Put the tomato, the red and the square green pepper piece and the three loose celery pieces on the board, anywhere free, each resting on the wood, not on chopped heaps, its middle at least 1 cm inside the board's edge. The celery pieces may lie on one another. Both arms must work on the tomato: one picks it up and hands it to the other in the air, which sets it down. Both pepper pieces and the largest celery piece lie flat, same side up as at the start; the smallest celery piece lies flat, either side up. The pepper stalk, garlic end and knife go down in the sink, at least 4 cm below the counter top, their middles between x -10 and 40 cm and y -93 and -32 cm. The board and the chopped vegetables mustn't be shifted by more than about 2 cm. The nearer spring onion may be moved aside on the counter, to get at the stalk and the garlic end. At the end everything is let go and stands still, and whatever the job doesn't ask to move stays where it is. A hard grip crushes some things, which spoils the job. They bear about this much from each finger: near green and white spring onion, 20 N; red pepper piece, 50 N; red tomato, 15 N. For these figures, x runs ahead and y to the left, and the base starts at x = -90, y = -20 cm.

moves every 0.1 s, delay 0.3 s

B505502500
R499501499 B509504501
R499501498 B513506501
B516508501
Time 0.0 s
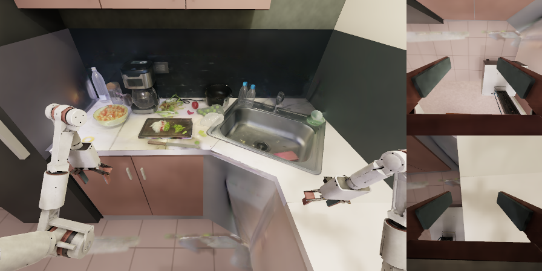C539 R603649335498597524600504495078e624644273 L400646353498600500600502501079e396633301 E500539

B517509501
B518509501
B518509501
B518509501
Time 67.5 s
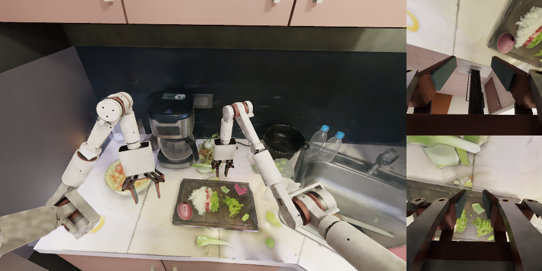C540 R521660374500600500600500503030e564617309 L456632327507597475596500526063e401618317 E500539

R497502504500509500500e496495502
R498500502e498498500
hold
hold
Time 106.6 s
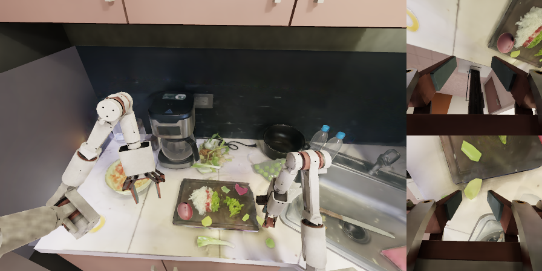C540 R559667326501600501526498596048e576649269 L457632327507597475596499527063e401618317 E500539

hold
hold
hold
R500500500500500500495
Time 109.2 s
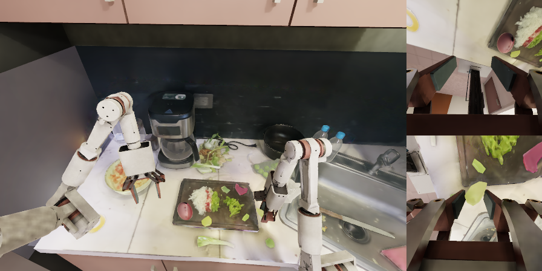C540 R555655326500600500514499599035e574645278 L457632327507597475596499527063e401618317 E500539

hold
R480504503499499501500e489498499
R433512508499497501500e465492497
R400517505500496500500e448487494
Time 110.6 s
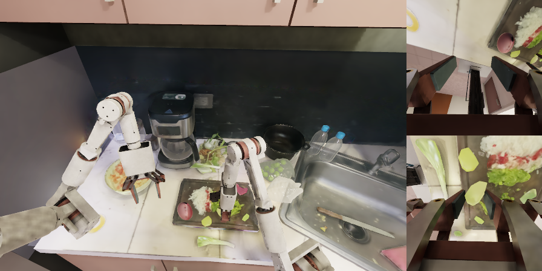C540 R520661328500600500509500600035e557640277 L457632327507597475596499527063e401618317 E500539

R500514501e518505506
R503511502
R501505500500500499514
R500501499500500500509
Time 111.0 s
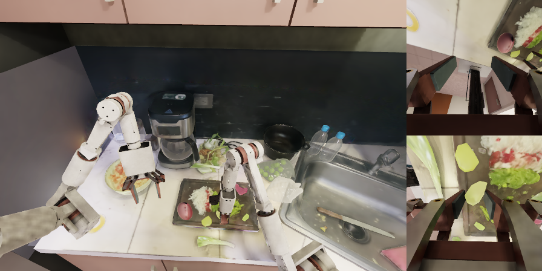C540 R519667329499600500509500600035e560642277 L457632327507597475596499527063e401618317 E500539

R500500500500500500505
hold
hold
hold
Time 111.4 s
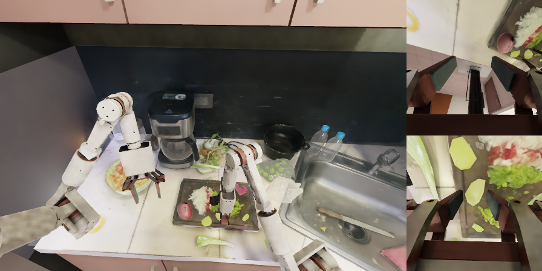C540 R520668329500600501509499600044e562642277 L457632327507597475596499527063e401618317 E500539

R500488500
R500476500
R506472498501508500500e503492517
R513472494501516500500e505494514
R509485498500509500500
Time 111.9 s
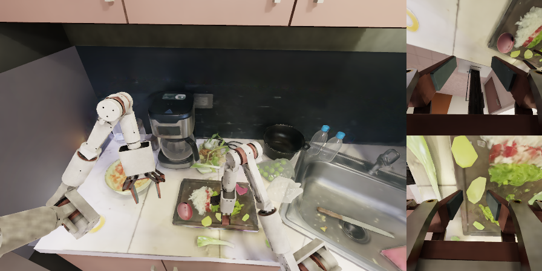C540 R521666329501600500509500600044e562642278 L457632327507597475596499527063e401618317 E500539

R501497501
hold
hold
hold
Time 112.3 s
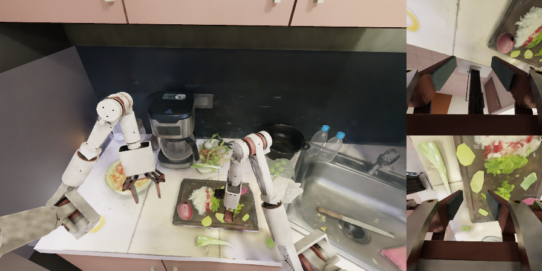C540 R523657327500600500522500597044e563639283 L457632327507597475596499527063e401618317 E500539

R502501500501501500500e504501500
R508502499501504501500e513504501
R517503498501507501500e524506503
R525504497502510501500e535508504
R530505493502513502500e543509504
R535506489501514501500e549508503
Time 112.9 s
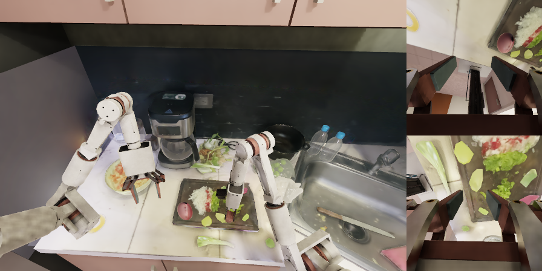C540 R525657327499600501527499596044e567640284 L457632327507597475596499527063e401618317 E500539

R539507485500513500500e553506501
R541506481500512499500e554504499
R540506478499512498500e551501497
R537506477498511498500e547500495
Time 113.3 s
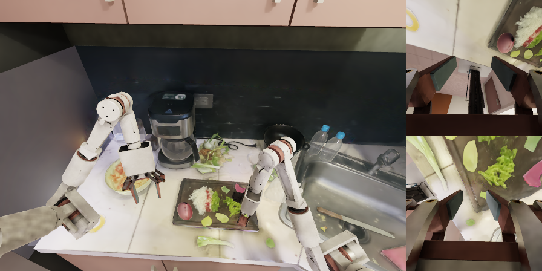C540 R538659323496600504545498589044e585643285 L457632327507597475596499527063e401618317 E500539

R532504479499509498500e540498495
R525503483499506498500e530498495
R515502489499503499500e518499497
R506501496e507499499
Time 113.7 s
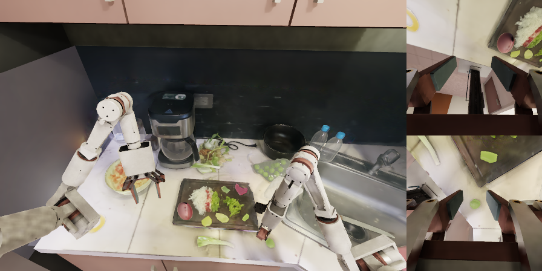C540 R553661313498600502560499580044e605644283 L457632327507597475596499527063e401618317 E500539

hold
hold
hold
hold
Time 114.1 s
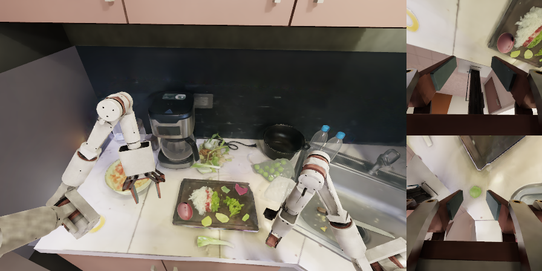C540 R559661309500600501564499577044e613643281 L457632327507597475596499527063e401618317 E500539

R500512501500499500500e507502493
R502533501500497500500e519506480
R504537499499497499500e521506477
R504518497e510503489
R502504498
hold
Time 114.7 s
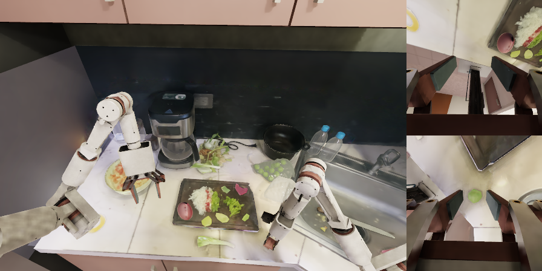C540 R559670309499600501561499579044e617645278 L457632327507597475596499527063e401618317 E500539

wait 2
R501500501501500500495
R501500501501500500495
R500500500500500500495
R500500500500500500505
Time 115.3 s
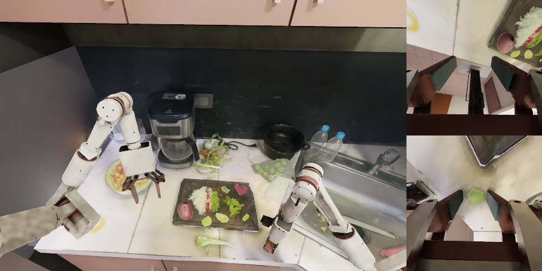C540 R559672308500600501561500580044e619645275 L457632327507597475596499527063e401618317 E500539

hold
hold
hold
hold
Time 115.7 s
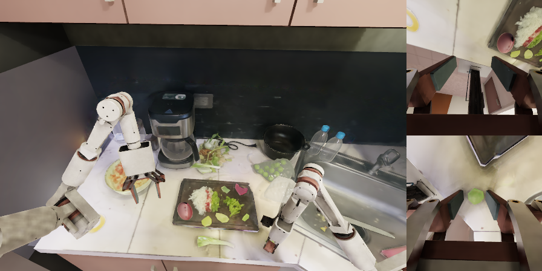C540 R559672308499600501561499580042e619645275 L457632327507597475596499527063e401618317 E500539

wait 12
R501499501
hold
R501500501500500500505
hold
hold
R500500500500500500505
hold
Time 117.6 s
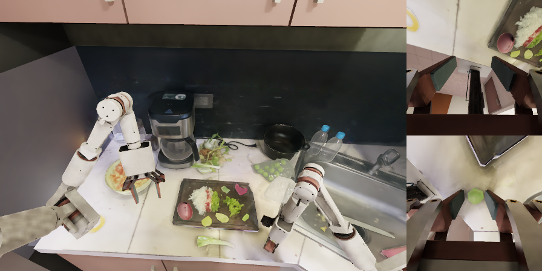C540 R559672308499600501561499580039e619645275 L457632327507597475596499527063e401618317 E500539

hold
R500500500500500499505
hold
hold
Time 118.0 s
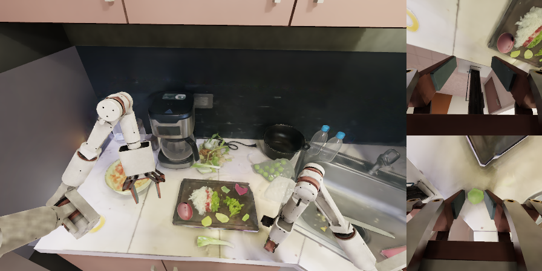C540 R559672308499600501561500580036e619645275 L457632327507597475596499527063e401618317 E500539

R501501501500500500505
R501490501
R501478501
R502470511500492501505
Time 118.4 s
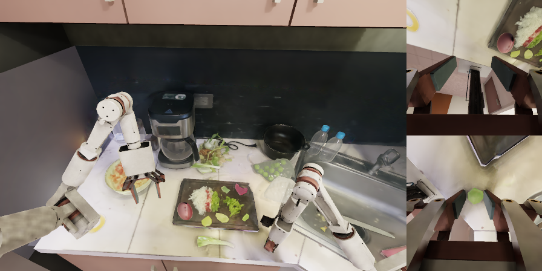C540 R559672308500600501561499580034e618645276 L457632327507597475596499527063e401618317 E500539

R503466519500484501500
R506469527501484500505
R507473532501483500500
R508476533501483500505
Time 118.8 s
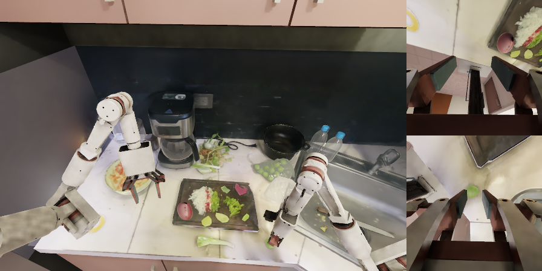C540 R561663310500600500553500585028e617642283 L457632327507597475596499527063e401618317 E500539

R508477534500484500500
R505487520500492500505
R502497506
R500500500500500500505
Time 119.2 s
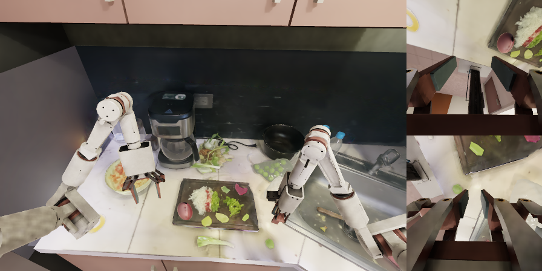C540 R563651323500600500528500596022e619632296 L457632327507597475596499527063e401618317 E500539

hold
R500500500500500500505
hold
R500500500500500500505
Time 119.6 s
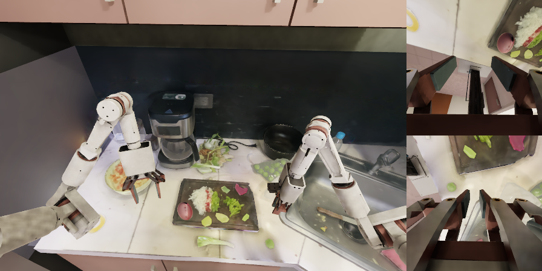C540 R565649327500600501525499597017e620628299 L457632327507597475596499527063e401618317 E500539

hold
R500500500500500500505
hold
R500500500500500500505
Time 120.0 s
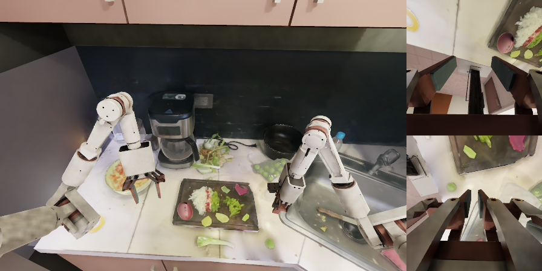C540 R565649327500600501525499597012e620628299 L457632327507597475596499527063e401618317 E500539

hold
R500500500500500500505
hold
R500500500500500500505
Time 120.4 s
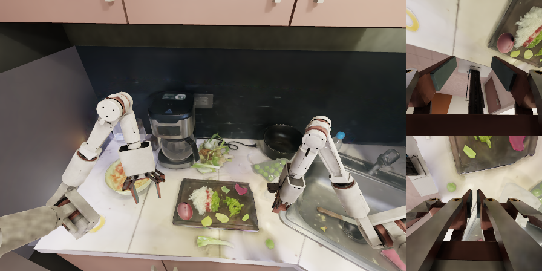C540 R565649327500600501525499597007e620628299 L457632327507597475596499527063e401618317 E500539

hold
R500500500500500500505
hold
hold
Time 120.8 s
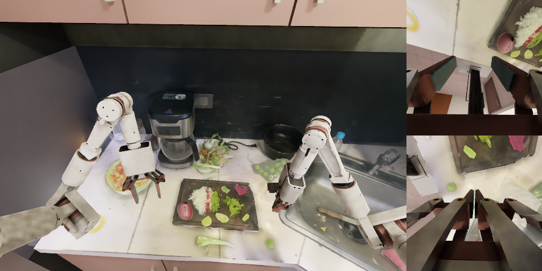C540 R564649327500600501525499597001e620629299 L457632327507597475596499527063e401618317 E500539

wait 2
R499503495500502500540
R497506489500505500540
R497506487500506500534
R497506488500506500515
R497506488500506500505
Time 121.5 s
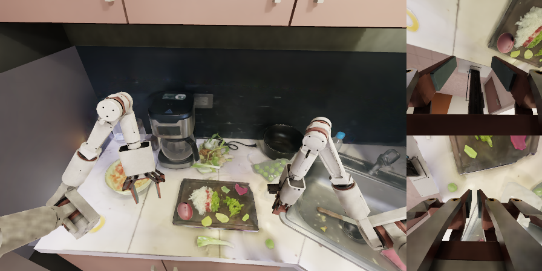C540 R564650326500600501527499596019e620629298 L457632327507597475596499527063e401618317 E500539

R497506488500505500500
R497507488500505500500
R497508489500505500500
R497509489499505500500
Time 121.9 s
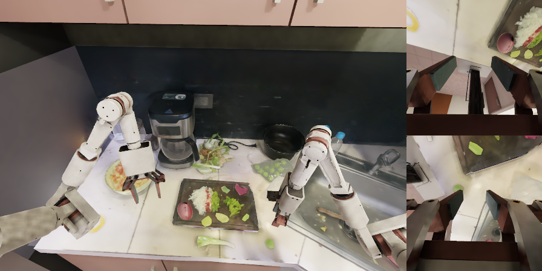C540 R563652320500600501536499593043e618633295 L457632327507597475596499527063e401618317 E500539

R497508490499505500500
R498507491500505500500
R498507491500504500500
R498506492500503500500
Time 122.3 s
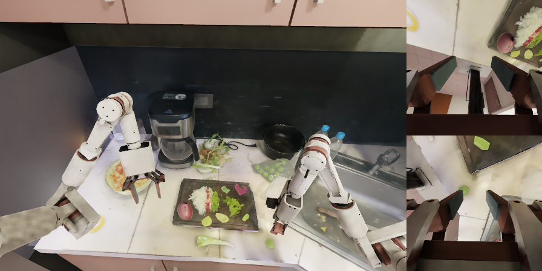C540 R562656316500600501544499590043e617637291 L457632327507597475596499527063e401618317 E500539

R499505493500503500500
R499506495500503500500
R499506497500503500500
R499506497500503500500
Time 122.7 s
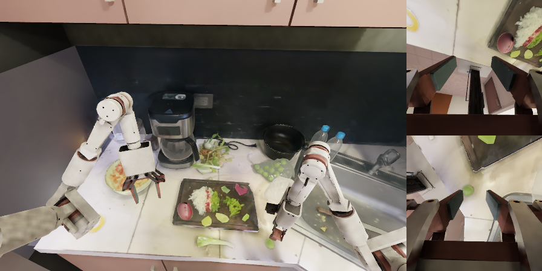C540 R561658312500600501549499587043e616639287 L457632327507597475596499527063e401618317 E500539

R499506497
R500505497500502500500
R500504498
R500504498500502500500
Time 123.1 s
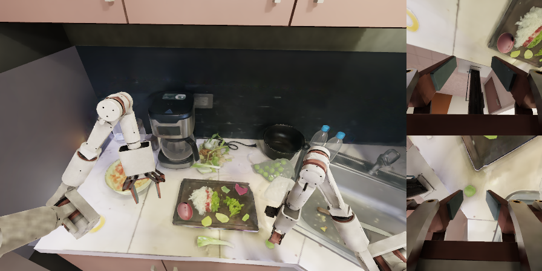C540 R560661311500600501553499585043e616641285 L457632327507597475596499527063e401618317 E500539

R500503498
R500503498500501500500
R500503499500502500500
R500503499
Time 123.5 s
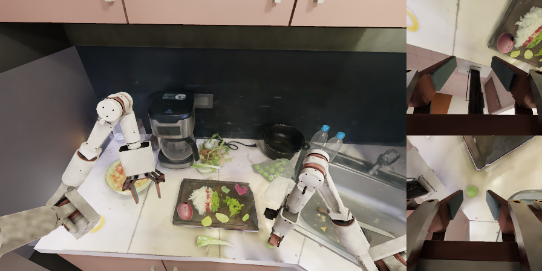C540 R560662310500600501555499583043e616642283 L457632327507597475596499527063e401618317 E500539

R500502499
R500502499499501500500
R500502499
R500502499500501500500
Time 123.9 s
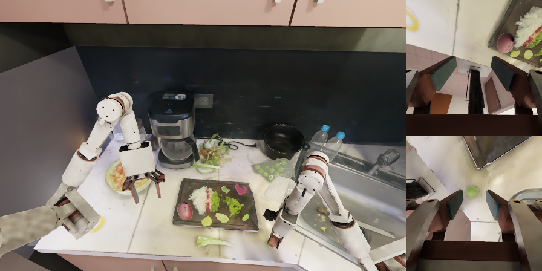C540 R560663309500600501557499582043e616643282 L457632327507597475596499527063e401618317 E500539

R499503499
R499503499500501500500
R500502499
R500502499500501500500
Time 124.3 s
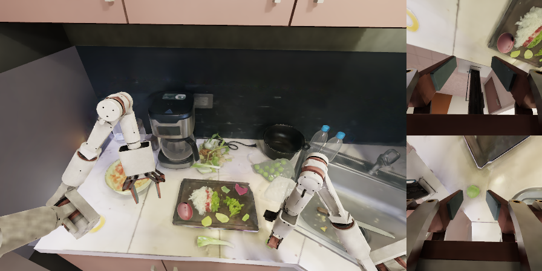C540 R560664309500600500558500581043e616643281 L457632327507597475596499527063e401618317 E500539

R500502499
R500502499500501500500
hold
hold
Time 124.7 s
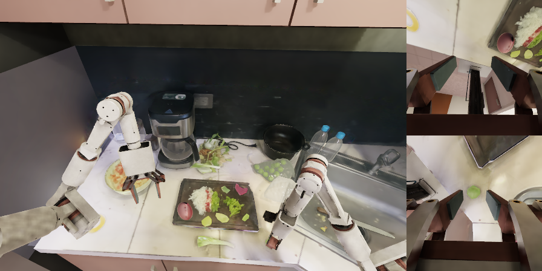C540 R560665309500600500559500581043e616643280 L457632327507597475596499527063e401618317 E500539

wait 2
R500507499e504502495
R500519499e510504487
R501521499e510505485
R502511498e505502492
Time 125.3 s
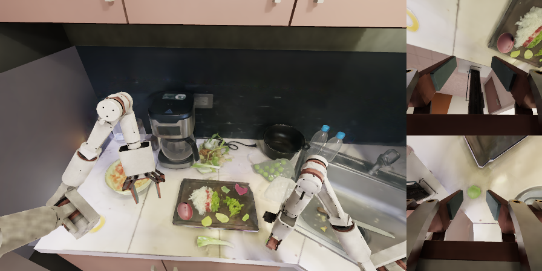C540 R559666308500600500560500580043e616644279 L457632327507597475596499527063e401618317 E500539

R501502499
hold
hold
hold
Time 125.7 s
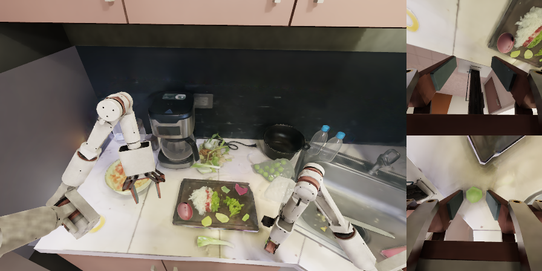C540 R560672308500600501560500580043e619645275 L457632327507597475596499527063e401618317 E500539

R500500500500500500495
R500500500500500500495
R500500500500500500490
R500500500500500500490
R500500500500500500490
R500500500500500500490
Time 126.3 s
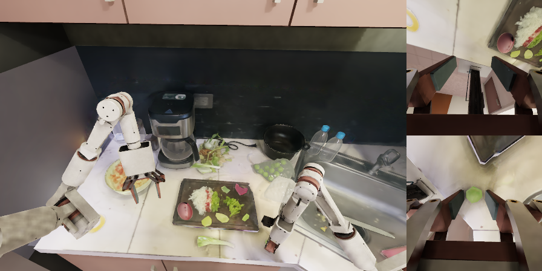C540 R560672308500600501560500580039e619645275 L457632327507597475596499527063e401618317 E500539

R500501500500500500490
R500500500500500500490
R500500500500500500495
R500500500500500500495
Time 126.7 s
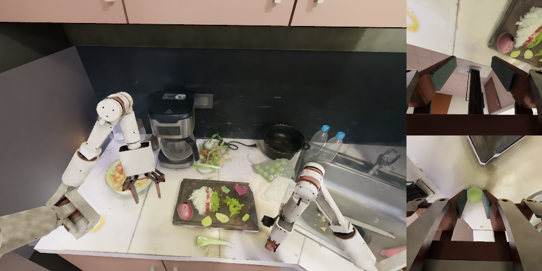C540 R560672308500600501560500580029e619645275 L457632327507597475596499527063e401618317 E500539

R501500500500500500495
R500500500500500500505
hold
hold
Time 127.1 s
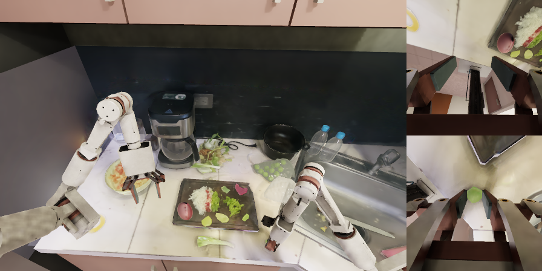C540 R560672308499600501560500580028e619645276 L457632327507597475596499527063e401618317 E500539

R501489500
R500476500
R501469510501492500500
R503466519501485501500
R506469527500484501500
R508473532500483500500
R508476533501483500500
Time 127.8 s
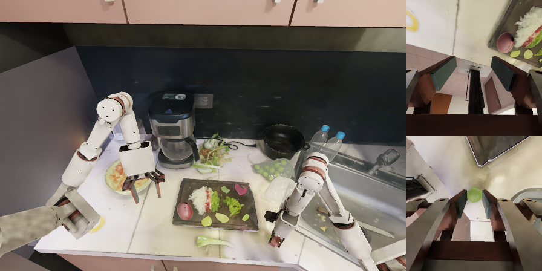C540 R561662310500600500553500585028e617641283 L457632327507597475596499527063e401618317 E500539

R509477534501484500500
R506487519500491500500
R501496505
R500500500
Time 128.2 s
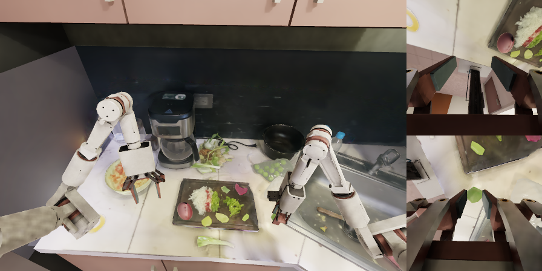C540 R564651323499600500528500596028e619632296 L457632327507597475596499527063e401618317 E500539

hold
R493505505e496500501
R476517520499496501500e489500505
R462532534499492501500e482500507
R460541539500491500500e479500508
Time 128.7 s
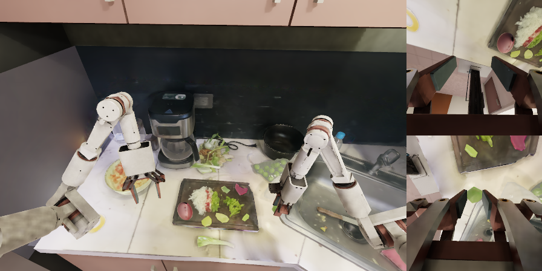C540 R565649327499600501524500597028e620628300 L457632327507597475596499527063e401618317 E500539

R467540535500491499500e480499507
R481528523500494498500e486499505
R493511508e495500502
R499502500
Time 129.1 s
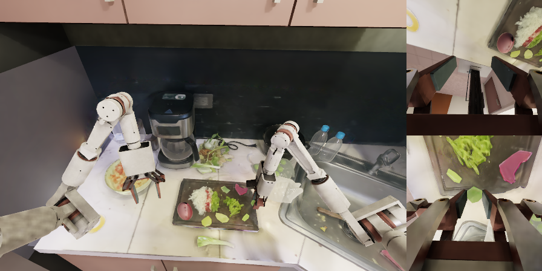C540 R550663342498600500512500599028e614629302 L457632327507597475596499527063e401618317 E500539

hold
hold
hold
R500500500500500500514
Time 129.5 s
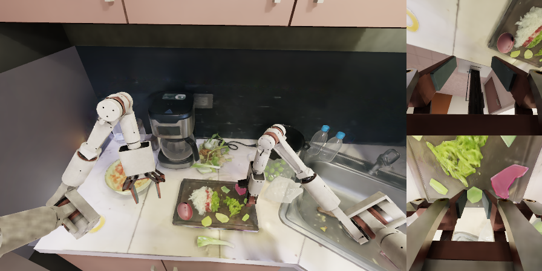C540 R547668346500600500509500600028e611628303 L457632327507597475596499527063e401618317 E500539

R500500500500500500510
R500500500500500500506
hold
hold
hold
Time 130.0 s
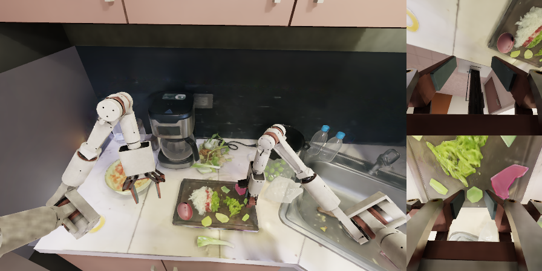C540 R547668346500600500509500600038e610628303 L457632327507597475596499527063e401618317 E500539

R500488500
R500476500
R494472506501508500491
R488472511501516500491
R490484507500509501494e481498505
R496496502e491503499
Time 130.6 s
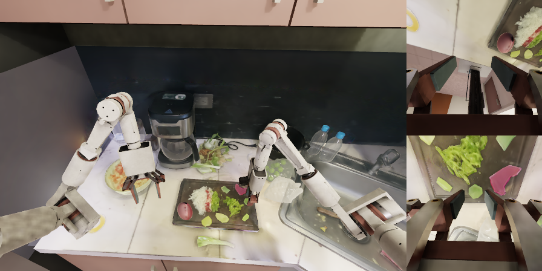C540 R547662346500600500511500599036e609626305 L457632327507597475596499527063e401618317 E500539

hold
hold
hold
R498500502500502500500e497500500
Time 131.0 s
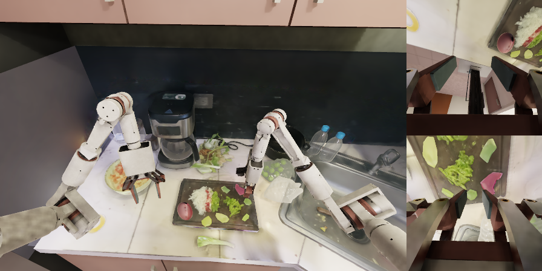C540 R544656349499600501522499597029e603624308 L457632327507597475596499527063e401618317 E500539

R493499510501508501500e492499502
R486497519501515502500e485497504
R480496525501522503500e477495505
R475496530501527503500e471494506
R472497532500531503500e466492506
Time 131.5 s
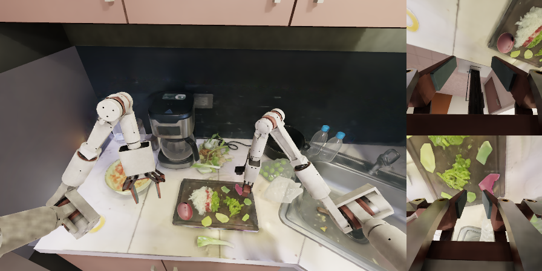C540 R542656351499600501531499595029e600624309 L457632327507597475596499527063e401618317 E500539

R470498531500533503500e463491505
R470500528499533503500e462490503
R470503523498533502500e461488502
R470507518497532500500e461487501
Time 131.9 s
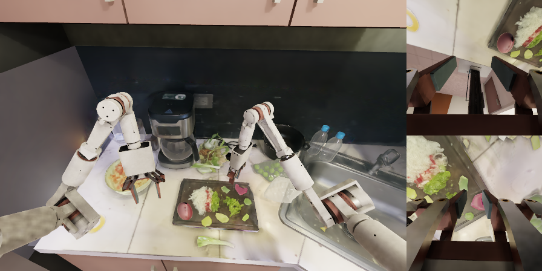C540 R532655365496600504570500572029e588621311 L457632327507597475596499527063e401618317 E500539

R471509513497529500500e462487499
R474509507497526499500e466488497
R477509502497522498500e470488497
R480508500498517498500e476490497
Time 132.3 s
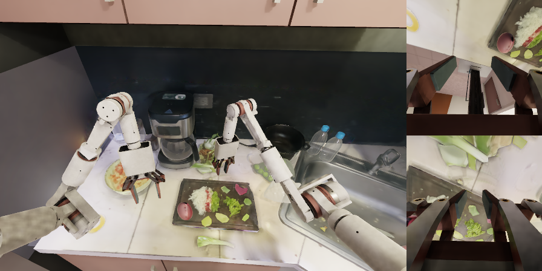C540 R520657376496600503596503527029e572616312 L457632327507597475596499527063e401618317 E500539

R485507499498512498500e482493497
R491504498499507499500e490496498
R496501498e497500499
hold
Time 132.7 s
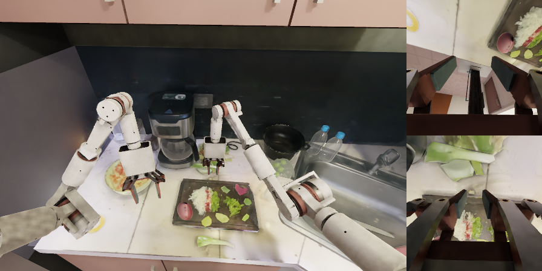C540 R512661377500600501600500495029e560612311 L457632327507597475596499527063e401618317 E500539

hold
hold
hold
R500509500e500503498
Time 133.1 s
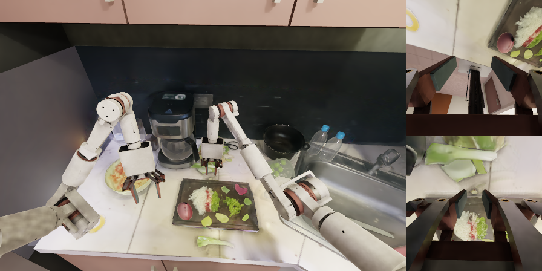C540 R510662377500600500600500491029e558611311 L457632327507597475596499527063e401618317 E500539

R500523499e501509494
R500526498e501510494
R500513498e501505497
R501503499
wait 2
